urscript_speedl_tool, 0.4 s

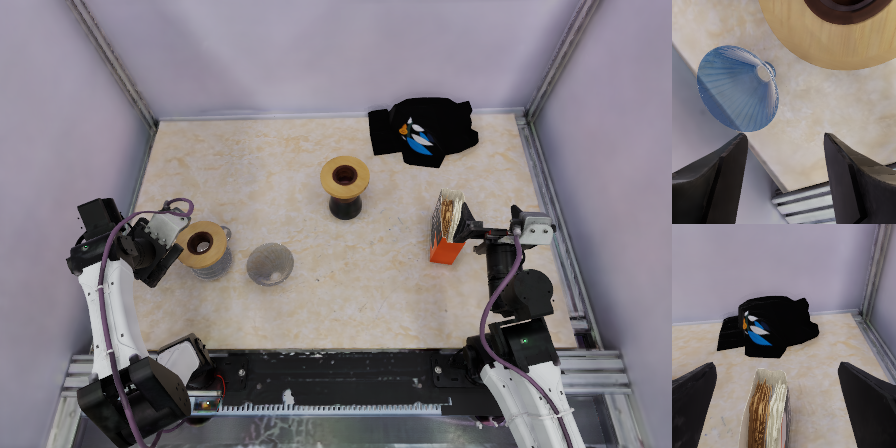R 265 670 401, 5 -19 98, 100 7 -3, 91. L -433 806 361, -1 88 48, 78 30 -55, 55. Camera 955, -3 87 49, 100 4 0

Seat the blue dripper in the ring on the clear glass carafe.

speedl(in_tool([0.000, 0.000, 0.000, 0.00, 0.00, 0.00]), a=5) # right
rq_move(0) # right
speedl(in_tool([-0.048, -0.005, 0.010, -0.01, 0.04, 0.28]), a=5) # left
rq_move(100) # left
